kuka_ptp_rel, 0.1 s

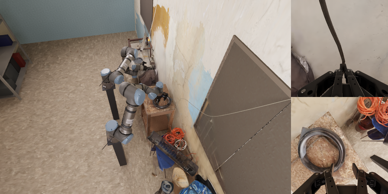R joints -48 -117 -105 -44 91 77, 532 -60 777, 3 4 -100, -57 -82 -5, 56. L joints -38 -169 -96 60 41 -14, 666 668 631, 96 0 -28, 15 -84 52, 7. Camera 125 -1174 2312, 14 62 -77, 97 -22 0

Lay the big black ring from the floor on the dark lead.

R: GRIP(56.1)
L: PTP_REL {A1 0.00, A2 0.07, A3 -0.04, A4 -0.06, A5 0.00, A6 -0.14}
L: GRIP(0.5)
